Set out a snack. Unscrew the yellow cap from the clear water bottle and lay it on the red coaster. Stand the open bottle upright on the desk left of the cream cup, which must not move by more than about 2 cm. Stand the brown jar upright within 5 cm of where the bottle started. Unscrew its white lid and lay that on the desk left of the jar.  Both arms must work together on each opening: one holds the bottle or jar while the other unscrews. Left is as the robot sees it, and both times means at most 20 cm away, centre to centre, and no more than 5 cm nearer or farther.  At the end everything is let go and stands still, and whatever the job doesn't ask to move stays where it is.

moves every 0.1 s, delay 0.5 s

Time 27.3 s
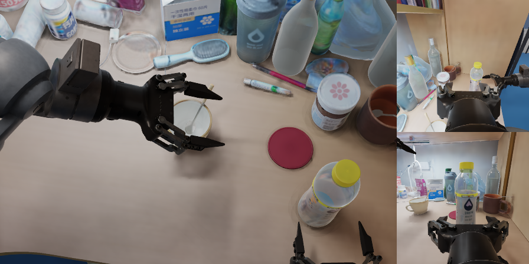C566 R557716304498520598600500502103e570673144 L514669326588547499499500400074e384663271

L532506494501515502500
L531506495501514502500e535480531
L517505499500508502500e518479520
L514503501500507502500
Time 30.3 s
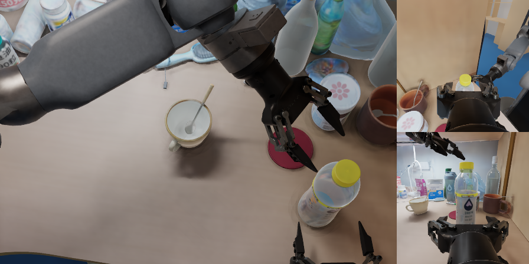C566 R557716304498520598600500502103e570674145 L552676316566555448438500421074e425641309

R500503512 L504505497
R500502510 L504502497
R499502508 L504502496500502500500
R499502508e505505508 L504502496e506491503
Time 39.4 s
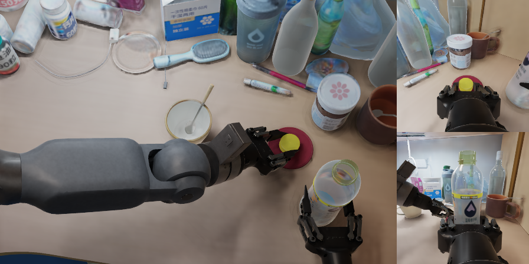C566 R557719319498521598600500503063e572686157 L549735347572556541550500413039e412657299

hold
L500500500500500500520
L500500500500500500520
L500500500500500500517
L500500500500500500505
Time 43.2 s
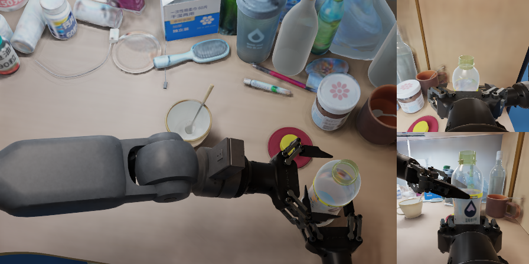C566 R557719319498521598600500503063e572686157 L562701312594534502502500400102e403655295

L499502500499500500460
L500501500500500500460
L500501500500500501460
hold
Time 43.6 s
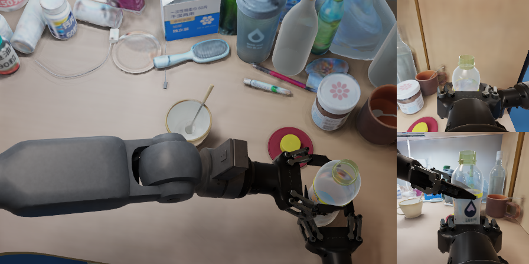C566 R558719319498521598600500502063e572686157 L563701312594533502502500400068e404655296

hold
hold
hold
R500500500500500500540
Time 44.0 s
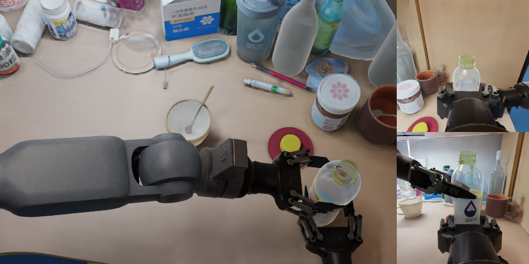C566 R558719319498521598600500502063e572686157 L563701312594533502502500400067e404655295

R500500500500500500540
R500500500500500500535
R500500499500500500516
R500502491 L500496500
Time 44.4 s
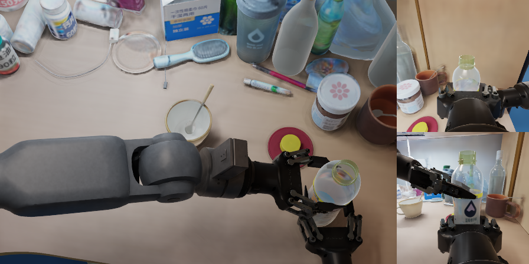C566 R557719319498521598600500502063e572686157 L563701312594534502502500400067e404655296

R501503482 L500491501
R501507474 L500487505
R502507470 L500484511
R502508469 L490488510501497498490
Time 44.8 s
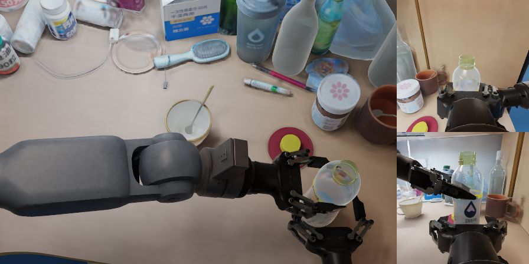C566 R557719319498521598600500503101e572685157 L563701312594534502502500400067e404655296

R502507469 L480494508501495499490
R501507469 L471497503500495499490
R501508468 L468495501500494499490
R501507476 L466496502500493499490e468500474
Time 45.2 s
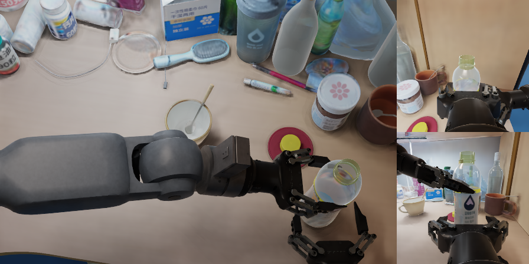C566 R558720310498520598600501502102e572679150 L563699313594535501502499400067e402654295

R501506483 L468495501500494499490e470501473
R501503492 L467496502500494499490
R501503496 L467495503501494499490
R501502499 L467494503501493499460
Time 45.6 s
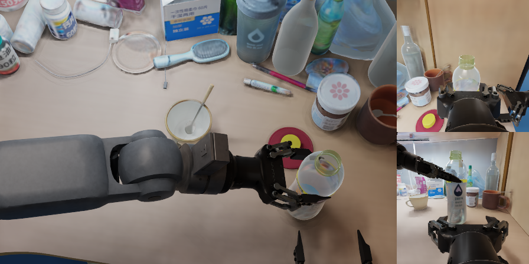C566 R558722298498520598600500502102e572671143 L551698316593535510510499401067e394652290

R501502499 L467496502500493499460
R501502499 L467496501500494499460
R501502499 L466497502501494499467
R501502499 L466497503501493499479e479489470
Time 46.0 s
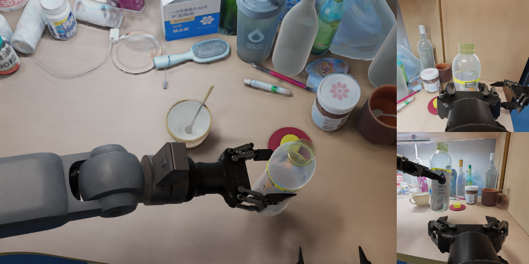C566 R558723294498520598600501502102e572667140 L539698317592535517518499402064e384650281

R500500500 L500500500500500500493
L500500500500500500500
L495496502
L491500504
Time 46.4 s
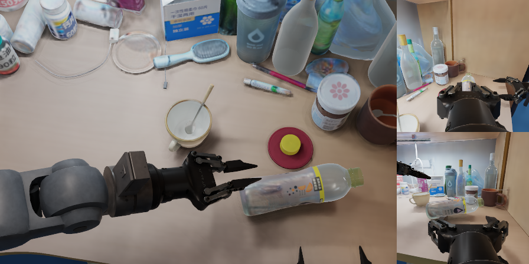C566 R559723294498520598600500502102e572667140 L525697318590534526528499404014e374645271

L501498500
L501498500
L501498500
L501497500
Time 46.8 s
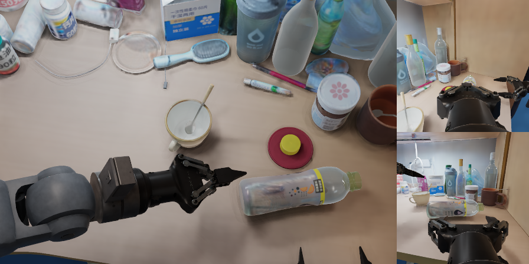C566 R559723294498521598600500502102e572667140 L519698318589535530532499405000e371644267

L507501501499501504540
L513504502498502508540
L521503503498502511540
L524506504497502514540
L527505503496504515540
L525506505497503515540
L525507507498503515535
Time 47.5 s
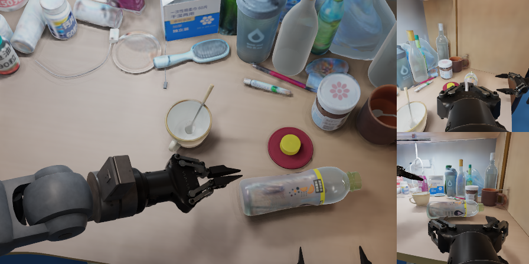C566 R559723294497521598600500503102e572667140 L520700318588539528531499405018e372644268

L525508505497503516521
L525507508497502516509e552450553
L523509508498503516500
L521509512500503517500
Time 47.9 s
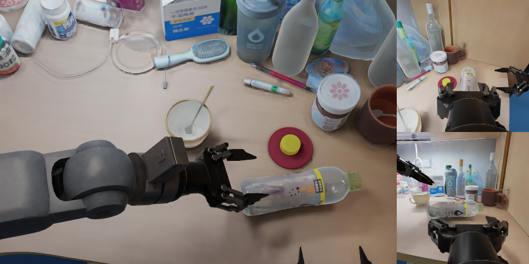C566 R559723294497521598600500503102e572667140 L531704319576561521527499404081e386646284

L520510511499502517500e570428529
L512504511501501510500e546448514
L510502513502501508500
L510507506499501510500
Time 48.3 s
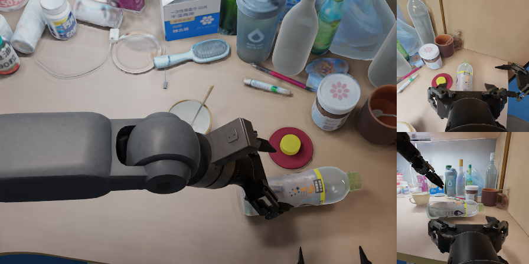C566 R559723294497521598600500503102e572667140 L542708318562578512522498402102e406634302

L516504504499502509500e551461500
L509502509500500506500e537466497
L506501510501500505500
L505502506500500505500
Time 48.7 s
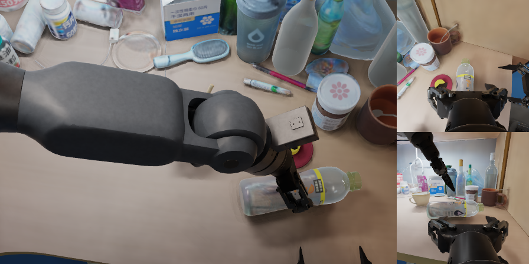C566 R559723294497521598600500503102e572667140 L548711320548587510519501402102e427613312

L507502502499500505500e528481494
L506501504500501505500e529478492
L504500506501501503500
L504500505500500503500
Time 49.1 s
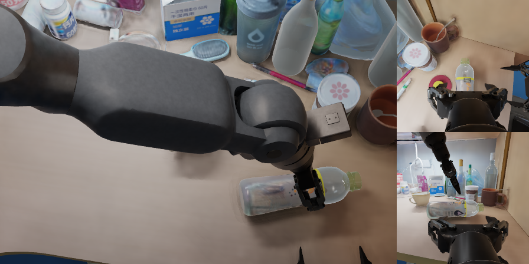C566 R559723294497521598600500503102e572667140 L553713321538592507517501401102e444601312

L504502503500500504500e523486492
L505500503e517488493
L501498505
L499499503
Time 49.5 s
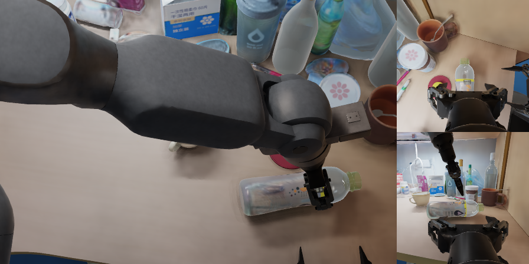C566 R559723294497521598600500503102e572667140 L555714321532594505515501401102e453596310

hold
hold
hold
L502507501
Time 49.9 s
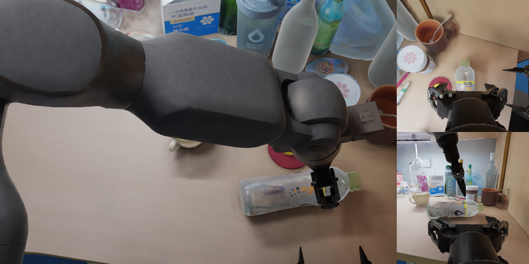C566 R559723294497521598600500503102e572667140 L556715322528596506515501401102e460593308

L504514501
L505525500499499500500
L507528500
L504519501
L504515500
L506515501
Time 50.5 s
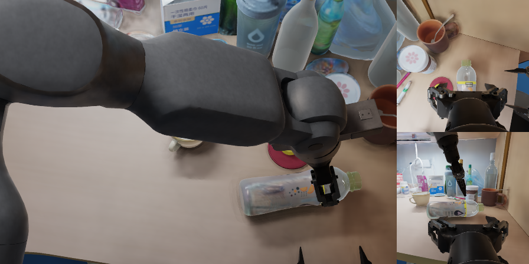C566 R559723294497521598600500503102e572667140 L557717322529596506515501401102e460595309

L504517499
L504513499
L503507500
L502506499
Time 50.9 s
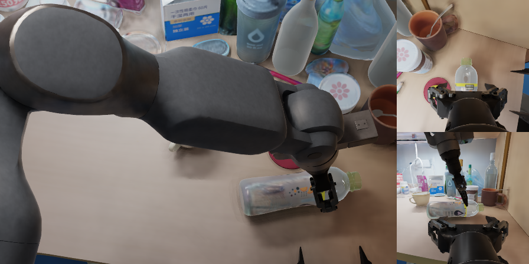C566 R559723294497521598600500503102e572667140 L559725323529595506516501401102e463602310

L503507500
L503508499
L502507499
L502506499
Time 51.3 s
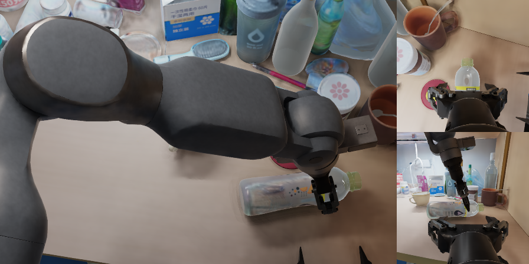C566 R559723294497521598600500503102e572667140 L560731323529596505516500401102e463609311

L502506500
L502504499500499500460
L501502499500499500460
L501501498500500500460
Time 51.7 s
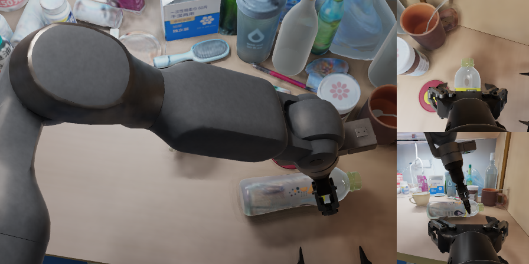C566 R559723294497521598600500503102e572667140 L561733323529596505516500401102e463612312

L500501498500501500460
L500501498500501500460
L500501498500500500460
L500501499500500500460
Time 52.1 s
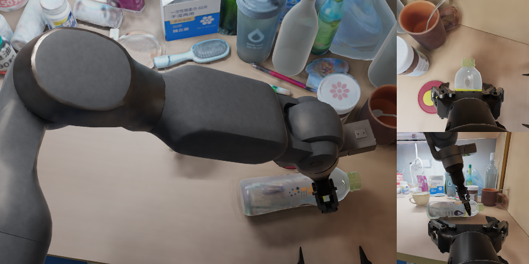C566 R559723294497521598600500503102e572667140 L562735323529596506517501401083e463614312

L500500499
hold
hold
hold
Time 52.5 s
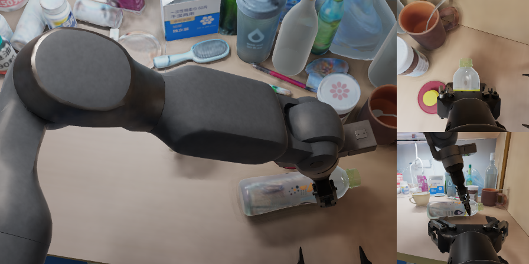C566 R559723294497521598600500503102e572667140 L562735323529595506517501401067e463614312

L500495499500500497490
L501489500501500494490
L499479501502500490490
L500472502503500486490e468484503
L497468501503499483490e459485502
L494467499503499483490
L490468497502499483490
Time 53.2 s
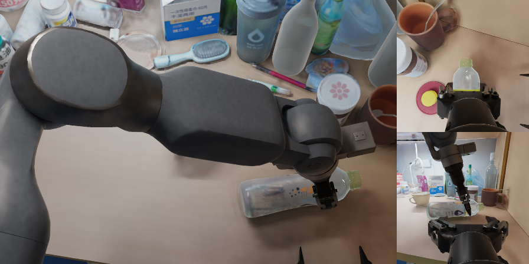C566 R559723294497521598600500503102e572667140 L562734322532595506517500401067e460614312

L491467496503500482490
L487470496503499482490e446513494
L485474496502498482490e446518491
L482478495502498482490
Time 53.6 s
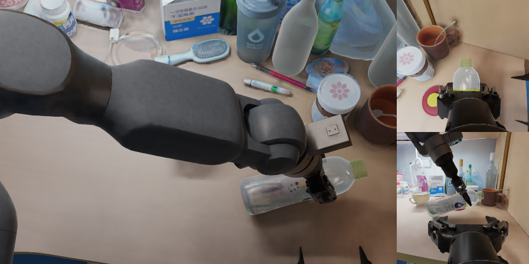C566 R559723294497521598600500503102e572667140 L562723323551585510518501402067e446610313

L481479496503498482490
L478483497503497482490
L476484497503497482490
L474486497503497483490
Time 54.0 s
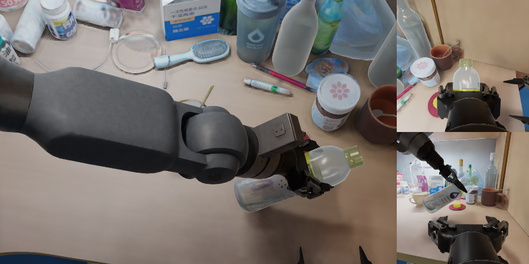C566 R559723294497521598600500503102e572667140 L558710323572568515520501402067e425612311

L473486498503496483490e462526476
L470489498503496483490e464528474
L471491499503496484490
L481496500502497490490
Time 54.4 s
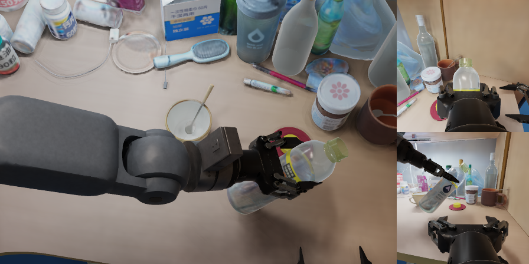C566 R559723294497521598600500503102e572667140 L550700322587545521523501403067e407620305

L484498502502497493490
L483495503503497492490
L482499503502497493490e485518483
L486500502501498494490e486519483
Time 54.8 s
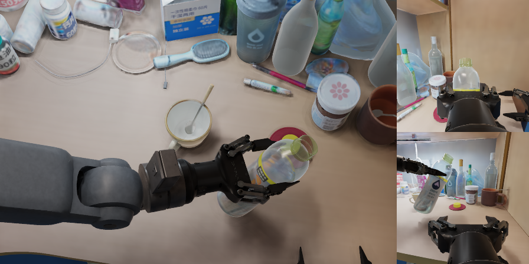C566 R559723294497521598600500503102e572667140 L538693321595517527527500404067e392629295

L489498503501498495490
L491498503501498496490
L492497503501498496490
L492498503502498496490e491514486
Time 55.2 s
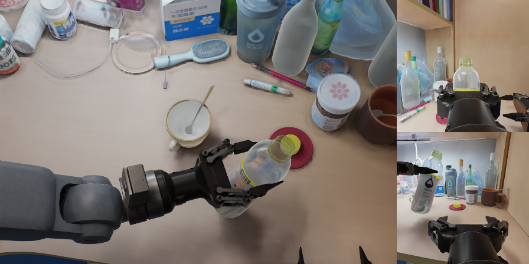C566 R559723294497521598600500503102e572667140 L532692320595506530530500405067e387634290

L491498503502499496490e490516484
L491501503501498497490
L495500504
L498499503
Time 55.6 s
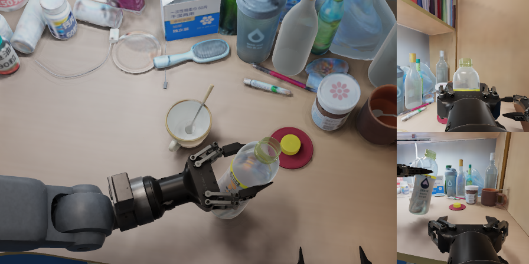C566 R559723294497521598600500503102e572667140 L529692320595499532532499405067e383640285

L499498503
L499498503
L499498503
L499499502
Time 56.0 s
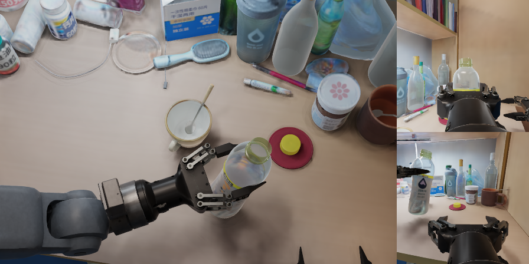C566 R559723294497521598600500503102e572667140 L526691320594495533533500406067e381643282

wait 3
L491499501500498499490
L483499501500497499490
L475502499500495498490
L471501498501493497490e480508470
L468503497501492498490e479509466
L467503499500492498490
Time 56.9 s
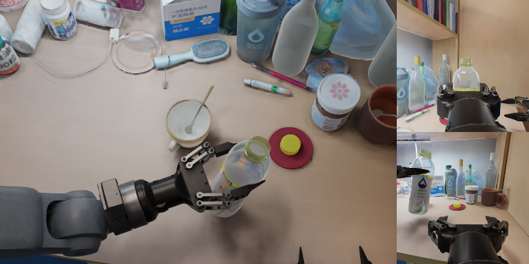C566 R559723294497521598600500503102e572667140 L525690321594493535535500406067e380643280

L468501500500492497490
L469500502501492497490
L469501503501491498490e485510463
L468502505501490498490
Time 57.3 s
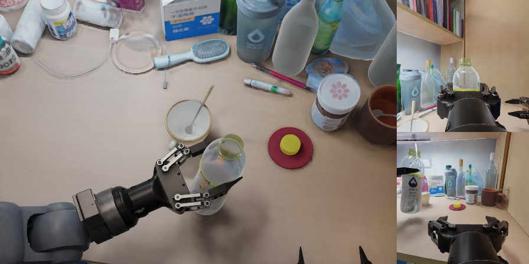C566 R559723294497521598600500503102e572667140 L512691321590490543544501410067e374644271

L469503507501490498490
L469503509501489498490
L469503513501488498490
L470503515501488498490
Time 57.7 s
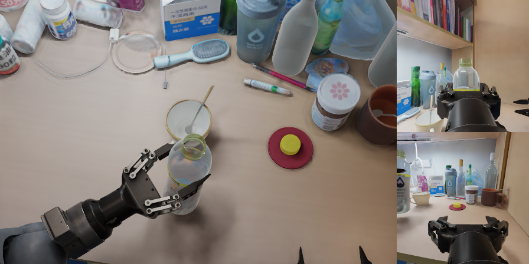C566 R559723294497521598600500503102e572667140 L499690323583485554555501416067e368645259

L473503518501488498490
L475503520501487498490
L478502522502487498490
L481501524502487499490
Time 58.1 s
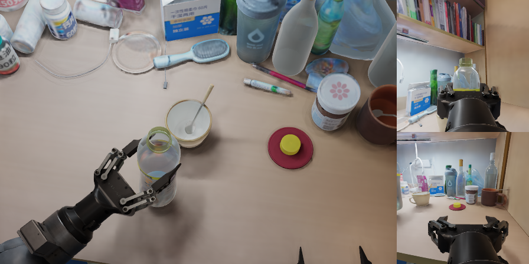C566 R559723294497521598600500503102e572667140 L485690327573481566567502426067e365651245

L482501526501487499490e510525484
L483501527501487499490e513529481
L482502527501486499490
L483502526501487499490
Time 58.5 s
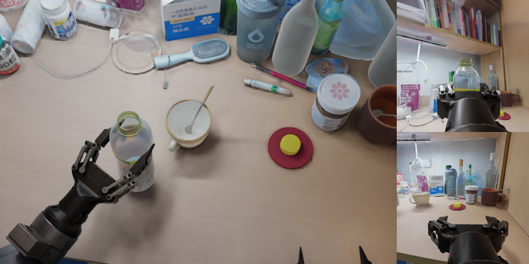C566 R559723294497521598600500503102e572667140 L475690335561478576579502438067e366656237

L491501516501493499490
L492501514501494500490e512519490
L491502515501493500490e515522488
L491503514501493499490
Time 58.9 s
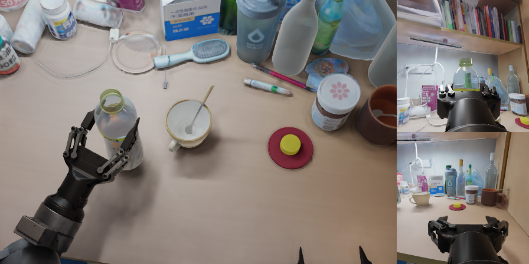C566 R559723294497521598600500503102e572667140 L466690347542475587590502457067e371666232

L493504511500494500490
L496505508500496500490
L499505505
L498507504500498500490e511513491
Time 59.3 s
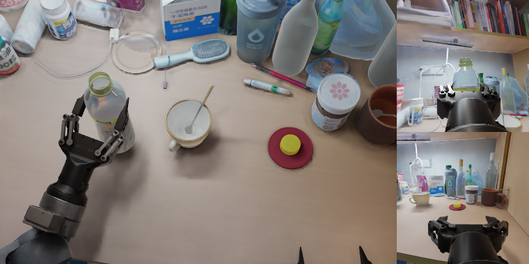C566 R559723294497521598600500503102e572667140 L461690354532473591595502467067e375673230

L499507503e512514489
L499508501
L499507501
L501506500
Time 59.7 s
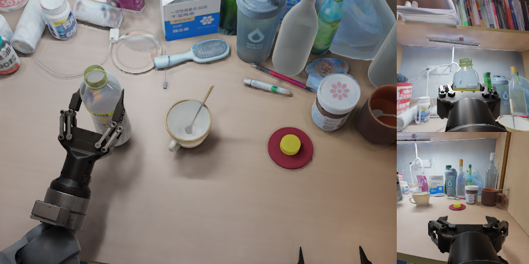C566 R559723294497521598600500503102e572667140 L459692358526473593596502473067e379678229

L502504500e508508494
L502502500e507507494
L500502499
L501502499
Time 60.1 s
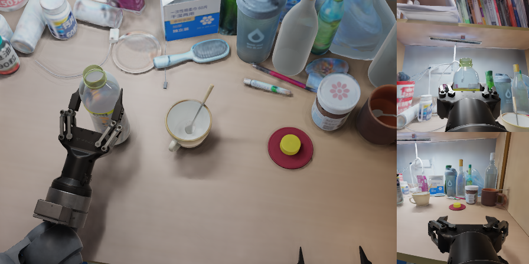C566 R559723294497521598600500503102e572667140 L458694359525473593597502475067e382681226

L502501499
L502501499
hold
hold
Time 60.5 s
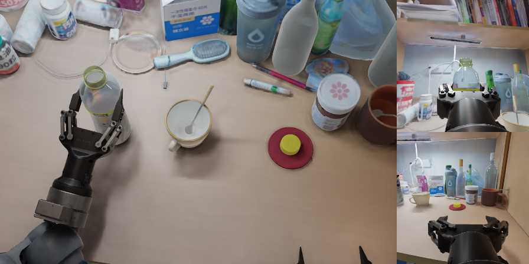C566 R559723294497521598600500503102e572667140 L458695359525472593597502475067e383683225

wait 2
L500500500500499500537
L500500500500499500537
L500500499500500499531
L499501499500500500513e505505493
L496502491496500501500e497497485
L494502483492499501500
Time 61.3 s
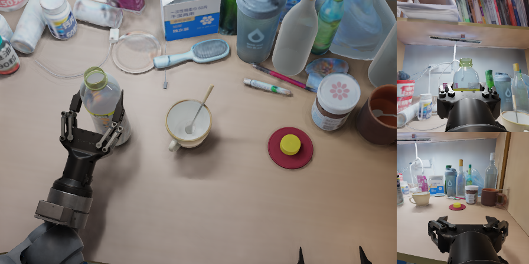C566 R559723294497521598600500503102e572667140 L458695359525473593597502475069e384683225

L493498473489500502500
L493496468487501502500
L496496464486502503500
L500495464485503503500e473454486
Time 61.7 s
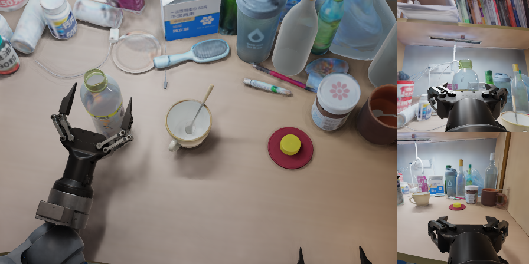C566 R559723294497521598600500503102e572667140 L458695358525473593597502475103e383682223

L514494469485506503500e479461495
L526493475485508503500
L533491485488510503500
L537491491491511503500
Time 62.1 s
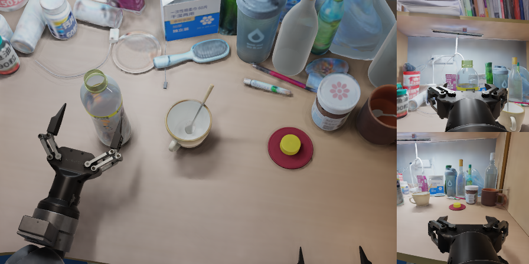C566 R559723294497521598600500503102e572667140 L454697347524491597597501476103e374671217

L537492496493511504500
L538492496493511503500
L537493498494510503500e510522509
L537493500496509503500e514530509
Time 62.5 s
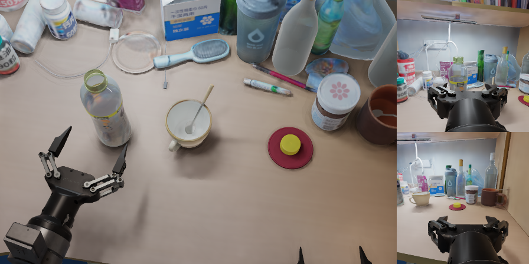C566 R559723294497521598600500503102e572667140 L460697336532515594595499468103e366656217

L537495503496509502500
L537496505497509501500
L535498507498508501500
L535501508498507501500
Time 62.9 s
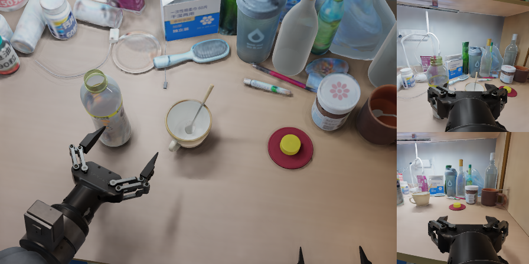C566 R559723294498521598600500503102e572667140 L477696334546531584588500452103e366658224

L535500510499507500500
L535501511499507500500
L533502513500507500500
L534502513501507500500e518511532
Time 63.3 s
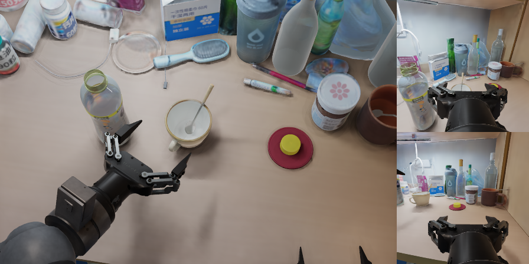C566 R559723294498521598600500503102e572667140 L492696335555537575581500441103e373670231

L533504513500506500500e517507533
L533504512500506500500
L534504512500506500500
L534505513500506500500
